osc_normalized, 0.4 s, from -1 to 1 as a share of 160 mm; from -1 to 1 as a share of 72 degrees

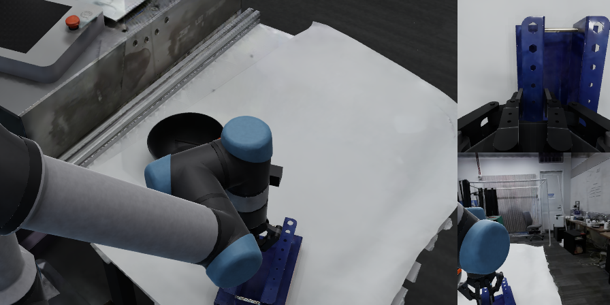R 420 -22 82, -1 0 -100, 45 -90 0, 24. Camera -60 -436 999, 50 47 -72, 68 -73 0

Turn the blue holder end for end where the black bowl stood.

[0.015, 0.003, 0.143, 0.000, -0.006, 0.041, 1.00]
